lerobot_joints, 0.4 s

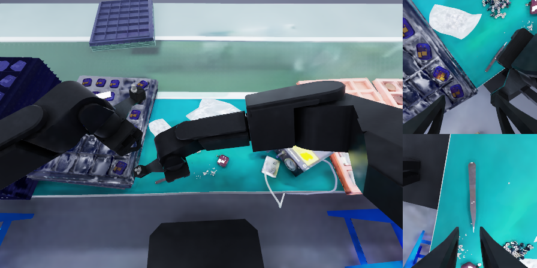R joints -55 2 103 -79 -50 19 71, 406 87 54, 0 0 -100, 96 29 0, 27. L joints 33 -48 -54 121 52 18 -88, 444 196 202, 13 -11 -98, -64 -76 0, 63. Torso joints 11. Base. Camera 221 22 603, 50 -3 -87, -5 -100 1
{"right_j1.pos": -54.8, "right_j2.pos": 1.9, "right_j3.pos": 102.8, "right_j4.pos": -79.3, "right_j5.pos": -50.2, "right_j6.pos": 19.3, "right_j7.pos": 71.3, "right_grip.pos": 27, "left_j1.pos": 33.1, "left_j2.pos": -48.3, "left_j3.pos": -54.0, "left_j4.pos": 121.3, "left_j5.pos": 52.0, "left_j6.pos": 18.4, "left_j7.pos": -88.0, "left_grip.pos": 63, "t1.pos": 11.2, "forward.pos": 0.0, "left.pos": 0.0, "turn_left.pos": 0.0}

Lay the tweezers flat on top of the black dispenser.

{"right_j1.pos": -55.2, "right_j2.pos": 0.2, "right_j3.pos": 105.0, "right_j4.pos": -76.0, "right_j5.pos": -50.6, "right_j6.pos": 20.0, "right_j7.pos": 68.7, "right_grip.pos": 28, "left_j1.pos": 33.1, "left_j2.pos": -48.3, "left_j3.pos": -54.0, "left_j4.pos": 121.3, "left_j5.pos": 52.0, "left_j6.pos": 18.4, "left_j7.pos": -88.0, "left_grip.pos": 63, "t1.pos": 11.2, "forward.pos": 0.0, "left.pos": 0.0, "turn_left.pos": 0.0}
